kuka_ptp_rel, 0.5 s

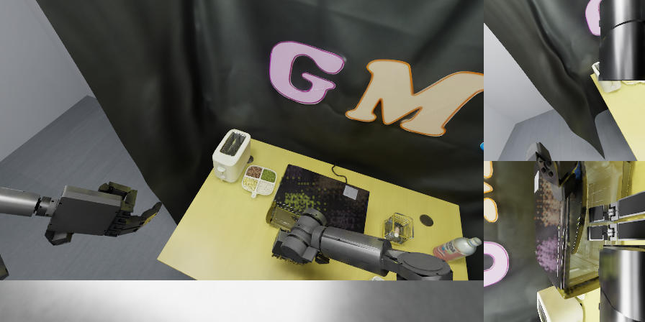R joints 128 -115 -7 15 62 -51 69, 342 -243 198, 90 -40 -18, -18 -70 69, 47, tips -107 -44 147, -123 -92 148, -102 -113 149, -51 -80 41, -34 -101 42. L joints -87 -74 -132 103 -69 -125 -13, 355 402 431, 90 29 -33, 29 -96 -4, 168, tips -105 4 160, -203 186 113, -182 211 113, -47 84 40, -29 104 40. Torso joints 214. Base. Camera 36 0 1035, 59 0 -81, 0 -100 0

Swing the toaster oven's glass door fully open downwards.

R: PTP_REL {A1 3.36, A2 2.69, A3 -13.81, A4 2.96, A5 15.58, A6 2.45, A7 0.27}
R: GRIP(44.4)
L: PTP_REL {A1 -0.14, A2 0.01, A3 -0.07, A4 0.15, A5 -0.08, A6 -0.23, A7 -0.24}
